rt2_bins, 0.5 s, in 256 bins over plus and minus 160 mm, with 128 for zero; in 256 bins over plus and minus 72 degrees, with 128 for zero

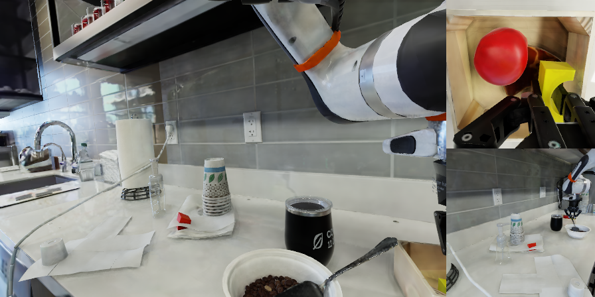R 507 -347 47, 1 0 -100, -93 -38 -1, 16. Camera 130 -317 268, 70 71 -9, 71 -71 -6

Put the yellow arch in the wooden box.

0 128 128 128 129 128 128 161
